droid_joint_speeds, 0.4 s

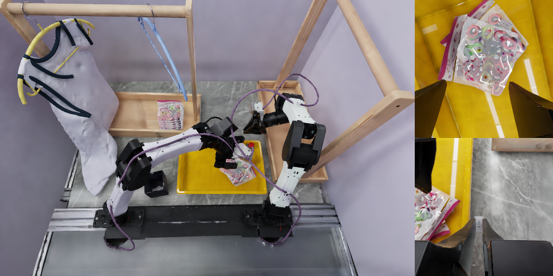R joints -10 116 89 -83 -62 -111, 353 -229 121, -1 91 -43, 100 1 -1, 10. L joints -59 122 103 -41 26 44, 225 -154 101, -14 -61 -78, -95 31 -7, 84. Camera -123 -39 936, 47 -2 -88, -1 -100 1

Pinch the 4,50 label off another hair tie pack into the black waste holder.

[0.00, 0.00, 0.00, 0.00, 0.00, 0.00, 1.00, 0.00, 0.01, -0.03, 0.02, -0.01, 0.00, 0.02]
